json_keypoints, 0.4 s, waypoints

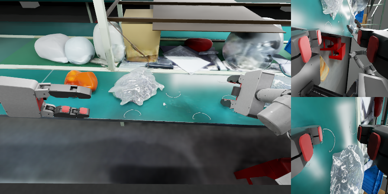R 698 -459 63, 74 -17 -65, 61 -23 76, 106. L 537 261 138, 18 -93 -32, 0 -32 95, 106. Base. Head 0 46. Camera 137 1 601, 69 0 -72, 1 -100 0
{"right": {"points": [609.0, -438.6, 140.9, 660.0, -445.1, 15.5, 736.6, -473.6, 111.4]}, "left": {"points": [514.8, 373.0, 176.6, 536.4, 241.0, 198.1, 536.8, 281.7, 78.9]}, "base": [0.0, 0.0, 0.000], "head": [0.000, 0.799]}

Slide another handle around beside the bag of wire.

{"right": {"points": [609.0, -456.0, 140.5, 660.3, -466.6, 15.5, 733.7, -500.8, 112.0]}, "left": {"points": [514.4, 373.7, 175.6, 536.1, 241.8, 197.8, 536.1, 281.8, 78.3]}, "head": [0.000, 0.796]}
